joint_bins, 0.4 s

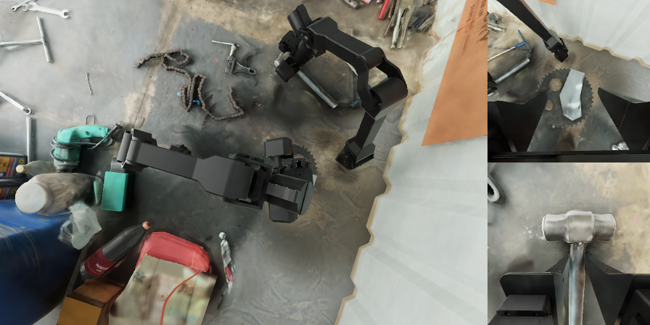R joints -23 116 80 -46 -3 -16, 352 -112 26, 11 11 -99, 70 -72 0, 21. L joints -39 87 98 -67 -11 -16, -66 -54 291, 3 -57 -82, -100 -6 0, 79. Camera -50 55 861, 4 3 -100, 0 -100 -3

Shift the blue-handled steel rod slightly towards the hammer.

129 127 128 129 129 129 145 128 128 128 128 128 128 238
